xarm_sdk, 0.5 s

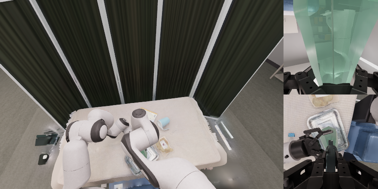R 267 -54 296, -5 3 -100, -98 -18 5, 17. L 256 -56 160, -88 -45 12, 46 -89 0, 62. Camera -50 -62 1107, 68 -4 -73, -10 -99 -4
right.set_servo_cartesian([267.4, -54.4, 295.8, 177.4, 2.2, -79.5])
right.set_gripper_position(173)
left.set_servo_cartesian([255.7, -55.9, 159.7, -1.4, 83.0, -154.2])
left.set_gripper_position(617)

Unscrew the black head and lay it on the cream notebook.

right.set_servo_cartesian([267.1, -54.4, 295.9, 179.3, 3.5, -40.7])
right.set_gripper_position(0)
left.set_servo_cartesian([255.2, -56.4, 159.8, -1.3, 82.9, -154.0])
left.set_gripper_position(221)
